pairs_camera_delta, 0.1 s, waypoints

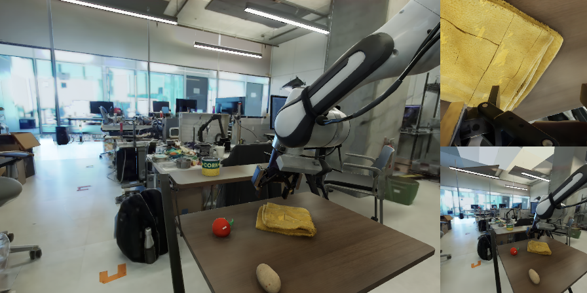R 162 164 686, -19 91 36, -97 -11 -24, 89. Camera 361, 4 -98 -17

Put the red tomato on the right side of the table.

position x=-17 y=-20 z=-25 rotation rx=-1.3 ry=+6.0 rz=+2.8 grip=+1
